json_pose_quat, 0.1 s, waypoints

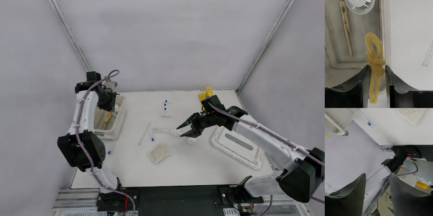R 244 -15 231, 15 70 -70, -67 -45 -59, 33. L 409 365 215, 49 -7 -87, -17 -98 -2, 19. Camera -76 73 802, 63 0 -77, -2 -100 -2
{"right": {"position": [0.244, -0.015, 0.231], "rotation": [0.379, -0.850, 0.360, 0.071], "gripper": 0.033}, "left": {"position": [0.409, 0.365, 0.215], "rotation": [0.014, 0.963, -0.085, 0.255], "gripper": 0.019}}

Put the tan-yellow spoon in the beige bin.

{"right": {"position": [0.243, -0.015, 0.230], "rotation": [0.379, -0.850, 0.357, 0.075], "gripper": 0.034}, "left": {"position": [0.416, 0.401, 0.220], "rotation": [0.024, 0.962, -0.097, 0.253], "gripper": 0.000}}
